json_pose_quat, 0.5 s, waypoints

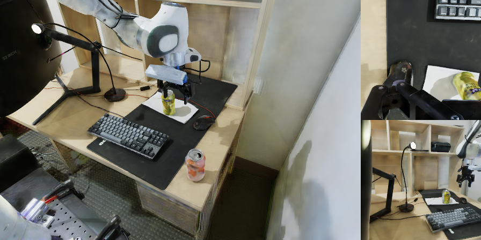R 626 -58 175, 3 2 -100, -12 99 2, 88. Camera 83 -451 629, 64 44 -64, 56 -83 -1
{"arm": {"position": [0.626, -0.058, 0.175], "rotation": [0.014, -0.059, 0.998, 0.010], "gripper": 0.088}}

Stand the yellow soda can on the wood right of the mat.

{"arm": {"position": [0.726, 0.050, 0.154], "rotation": [-0.001, -0.050, 0.999, 0.000]}}
